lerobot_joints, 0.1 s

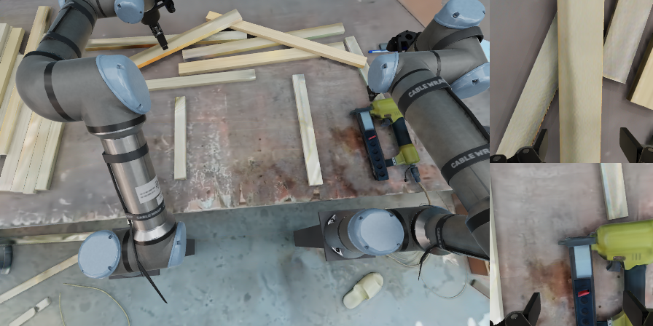R joints -90 -81 -119 -70 90 0, 401 -488 186, -1 0 -100, 0 -100 0, 88. L joints -87 -136 -61 -72 89 69, 790 258 82, 1 -2 -100, -91 -41 0, 79. Camera -3 -24 895, 30 -1 -95, -8 -100 -1
{"right_j1.pos": -90.0, "right_j2.pos": -81.2, "right_j3.pos": -118.9, "right_j4.pos": -70.4, "right_j5.pos": 90.1, "right_j6.pos": -0.3, "right_grip.pos": 100, "left_j1.pos": -86.9, "left_j2.pos": -135.9, "left_j3.pos": -61.4, "left_j4.pos": -72.1, "left_j5.pos": 88.6, "left_j6.pos": 68.5, "left_grip.pos": 90}

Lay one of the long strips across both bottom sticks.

{"right_j1.pos": -90.0, "right_j2.pos": -81.2, "right_j3.pos": -118.9, "right_j4.pos": -70.4, "right_j5.pos": 90.1, "right_j6.pos": -0.3, "right_grip.pos": 100, "left_j1.pos": -86.8, "left_j2.pos": -136.1, "left_j3.pos": -61.2, "left_j4.pos": -72.2, "left_j5.pos": 88.6, "left_j6.pos": 68.7, "left_grip.pos": 91}
